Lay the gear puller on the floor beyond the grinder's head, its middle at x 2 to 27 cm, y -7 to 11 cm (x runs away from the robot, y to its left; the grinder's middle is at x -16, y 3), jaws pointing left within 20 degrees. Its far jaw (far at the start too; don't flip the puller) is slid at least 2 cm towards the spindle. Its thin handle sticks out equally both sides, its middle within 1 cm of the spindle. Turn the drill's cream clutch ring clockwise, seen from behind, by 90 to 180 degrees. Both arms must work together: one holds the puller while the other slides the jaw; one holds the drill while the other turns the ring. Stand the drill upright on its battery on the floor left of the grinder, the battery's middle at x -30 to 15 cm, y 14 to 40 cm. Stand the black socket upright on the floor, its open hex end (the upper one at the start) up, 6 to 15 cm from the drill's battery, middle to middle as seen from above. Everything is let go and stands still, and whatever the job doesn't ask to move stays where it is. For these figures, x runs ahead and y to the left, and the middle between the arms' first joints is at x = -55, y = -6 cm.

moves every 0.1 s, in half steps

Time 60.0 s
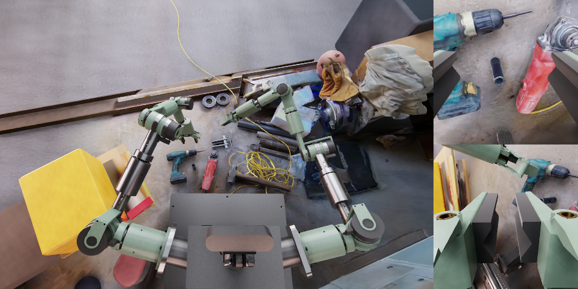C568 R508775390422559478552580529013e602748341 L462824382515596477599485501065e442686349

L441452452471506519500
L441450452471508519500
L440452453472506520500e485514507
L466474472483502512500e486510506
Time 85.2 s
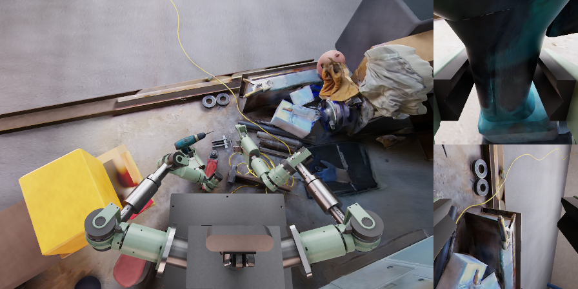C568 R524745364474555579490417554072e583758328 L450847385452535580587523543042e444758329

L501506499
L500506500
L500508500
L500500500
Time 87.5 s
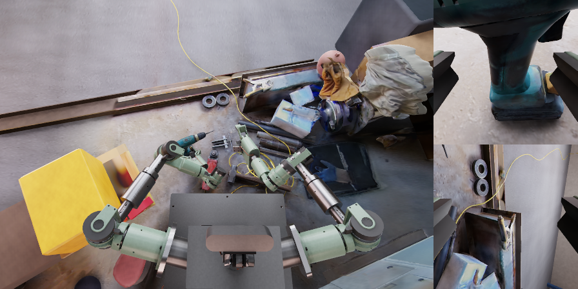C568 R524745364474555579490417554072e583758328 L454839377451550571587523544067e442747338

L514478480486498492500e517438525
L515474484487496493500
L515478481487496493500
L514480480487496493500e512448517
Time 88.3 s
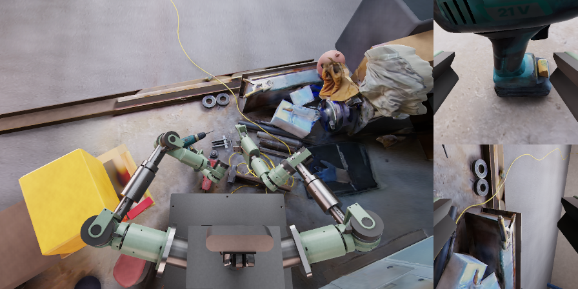C568 R524745364474555579490417554072e583758328 L459833372452562563587523544067e445732344

hold
hold
hold
hold
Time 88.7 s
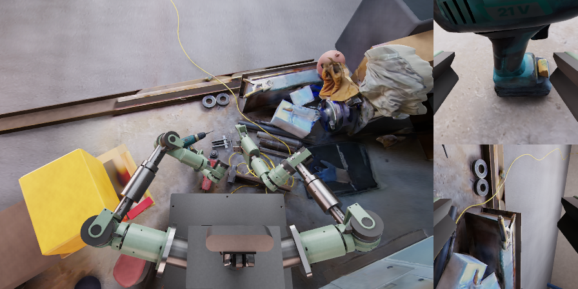C568 R524745364474555579490417554072e583758328 L459833372452562563587523544067e445732344

hold
hold
hold
hold
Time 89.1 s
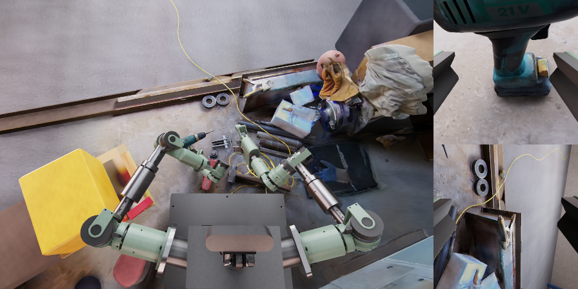C568 R524745364474555579490417554072e583758328 L459833372452562563587523544067e445732344

hold
hold
hold
hold
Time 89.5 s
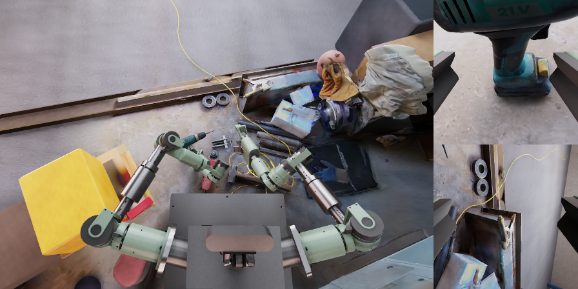C568 R524745364474555579490417554072e583758328 L459833372452562563587523544067e445732344

done
